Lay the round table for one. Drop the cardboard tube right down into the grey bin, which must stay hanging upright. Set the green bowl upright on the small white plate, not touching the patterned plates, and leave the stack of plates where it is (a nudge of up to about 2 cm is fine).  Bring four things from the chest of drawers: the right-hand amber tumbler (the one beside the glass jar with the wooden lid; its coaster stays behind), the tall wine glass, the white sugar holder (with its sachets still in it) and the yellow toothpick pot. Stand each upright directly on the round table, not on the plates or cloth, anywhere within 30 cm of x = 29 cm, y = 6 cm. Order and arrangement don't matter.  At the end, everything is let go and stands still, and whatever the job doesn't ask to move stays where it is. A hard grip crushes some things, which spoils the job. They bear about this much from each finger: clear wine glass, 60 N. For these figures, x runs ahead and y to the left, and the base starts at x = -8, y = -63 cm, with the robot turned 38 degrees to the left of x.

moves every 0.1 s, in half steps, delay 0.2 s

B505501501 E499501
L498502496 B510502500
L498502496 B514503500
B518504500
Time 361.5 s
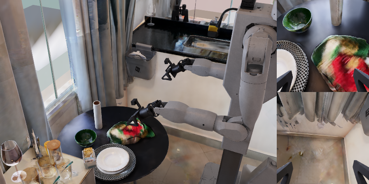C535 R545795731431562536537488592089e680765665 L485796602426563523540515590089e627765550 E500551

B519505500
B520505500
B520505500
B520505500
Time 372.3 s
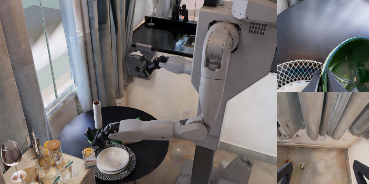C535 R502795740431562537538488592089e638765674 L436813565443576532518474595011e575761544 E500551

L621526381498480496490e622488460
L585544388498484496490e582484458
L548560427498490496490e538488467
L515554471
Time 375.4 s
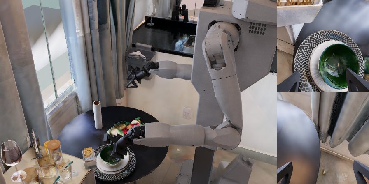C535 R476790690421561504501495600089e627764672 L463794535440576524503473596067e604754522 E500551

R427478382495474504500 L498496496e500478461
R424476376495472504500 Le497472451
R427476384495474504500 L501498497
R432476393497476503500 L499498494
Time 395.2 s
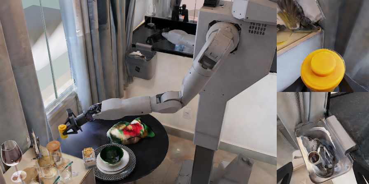C535 R522772830445557561575501567088e633747725 L392794573414538467464499593042e545752593 E500551

L537610553497526499500
L526606534499516498500
L515598518499508498500
L504574505e462486484
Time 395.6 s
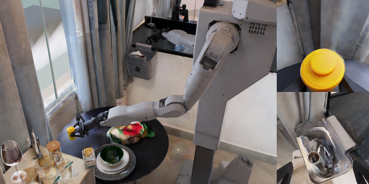C535 R522772830445557561575501567088e633747725 L398813589408537485484499599042e549755588 E500551

L493544499e460484485
L490526492
L490524487
L494514492498500501535
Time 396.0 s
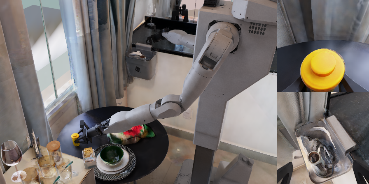C535 R522772830445557561575501567088e633747725 L400828592408539489488499599042e544753587 E500551

L499506494499500498534
L499498494500498500524
L501500493500498500506
L502504495
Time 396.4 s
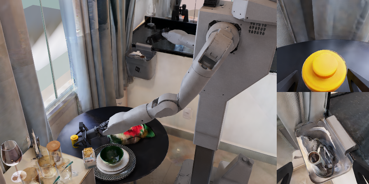C535 R522772830445557561575501567088e633747725 L399830592408538489487500599073e540751586 E500551

L504504494
L502502495
L503502497
L504504498
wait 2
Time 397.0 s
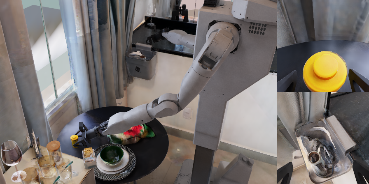C535 R522772830445557561575501567088e633747725 L399830591408538489487500599075e541751586 E500551

hold
L516480502
L532460503
L551446505
L566450514
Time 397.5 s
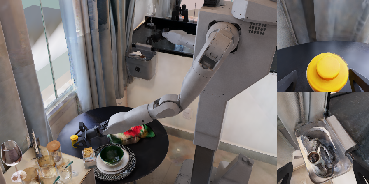C535 R522772830445557561575501567088e633747725 L400827590408538488487500599075e544753586 E500551

L567438502499510498500
L562420487497516497500e599536437
L552398459494528496500e584530394
L542384428493538494500
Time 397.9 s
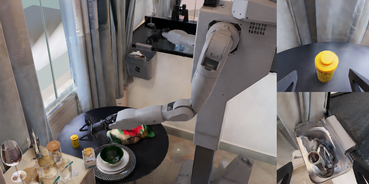C535 R522772830445557561575501566088e633747725 L411815592409539491490499600075e563760582 E500551

L538380404491542495500
L534390405491540495500
L523430439492526497500
L521442449494524496505
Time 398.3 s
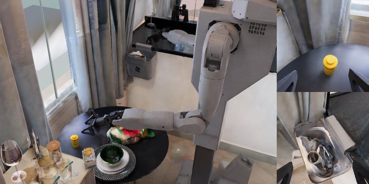C535 R523772830445557561575501566088e634747725 L420791579412544516520503598075e575763558 E500551

L522460475498522496505
L524448456497526497500
L516454453495520498500
L519452441494524496500
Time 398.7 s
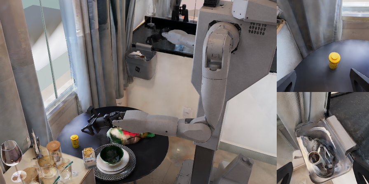C535 R522772830445557561575501567088e633747725 L424783573416546528533503594079e577761542 E500551

L515458451494522496500
L523456448493528494500
L516460449494524496500
L520462438494528496500
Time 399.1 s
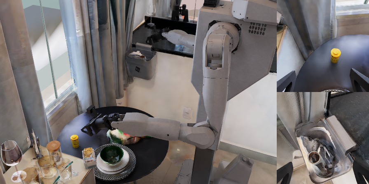C535 R522772830445557561575501567088e633747725 L427775563423549540548505588079e577756525 E500551

L516470444494522496500
L519472436493526494500
L515476447496522495500
L520484427495528494500
